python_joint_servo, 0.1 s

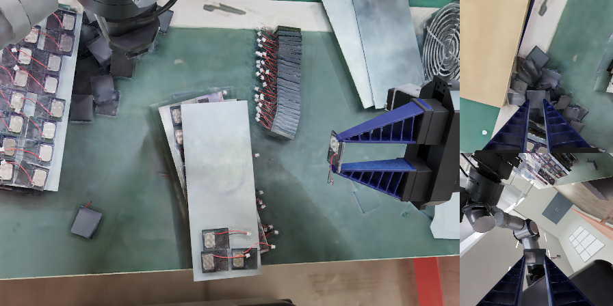R joints 0 -25 6 -101 -116 83 -38, 219 -23 225, 0 100 0, -82 0 -57, 28. L joints -51 43 -51 -88 58 79 108, 398 163 38, 7 -10 -99, -92 -39 -3, 22. Camera 154 199 727, 13 -23 -97, -4 -97 22
right.servo_j([0.005, -0.431, 0.105, -1.766, -2.027, 1.453, -0.670])
right.gripper.move(0.028)
left.servo_j([-0.888, 0.757, -0.886, -1.529, 1.007, 1.382, 1.888])
left.gripper.move(0.022)

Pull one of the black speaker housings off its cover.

right.gripper.move(0.022)
left.servo_j([-0.886, 0.756, -0.886, -1.529, 1.008, 1.382, 1.890])
left.gripper.move(0.018)
